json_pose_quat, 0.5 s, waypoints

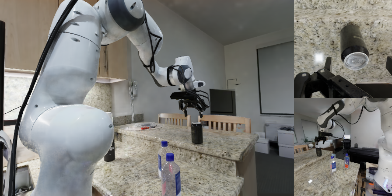R 685 40 279, 33 2 -94, -1 100 2, 88. Camera -91 -343 384, 72 70 2, 70 -72 -4
{"arm": {"position": [0.685, 0.040, 0.279], "rotation": [0.167, -0.002, 0.986, 0.010], "gripper": 0.088}}

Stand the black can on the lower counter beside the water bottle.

{"arm": {"position": [0.699, 0.041, 0.276], "rotation": [0.172, 0.003, 0.985, 0.002]}}
